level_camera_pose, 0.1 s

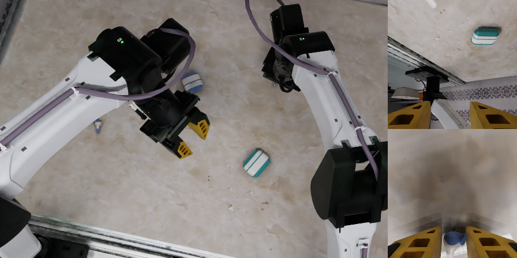R 208 766 326, 13 97 22, 88 0 -48, 18. L -3 602 124, 50 76 -42, 65 -1 76, 29. Camera 779, -1 97 24, 100 1 0
R552691332513597522588500452018 L499651281550576458565499576029

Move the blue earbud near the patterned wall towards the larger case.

R552691332513597523588500452012 L499651281550576458565499576028
